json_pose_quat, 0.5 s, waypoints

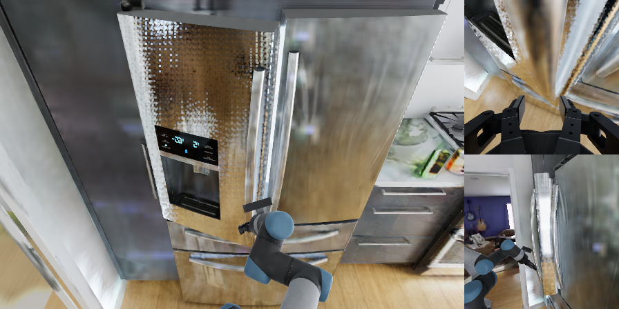R 396 76 221, 58 22 -78, 36 -93 0, 45. Camera -268 146 1106, 77 0 -64, 0 -100 0
{"arm": {"position": [0.396, 0.076, 0.221], "rotation": [0.058, -0.928, -0.171, -0.325], "gripper": 0.045}}

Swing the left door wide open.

{"arm": {"position": [0.430, 0.090, 0.248], "rotation": [0.083, -0.881, -0.162, -0.437]}}
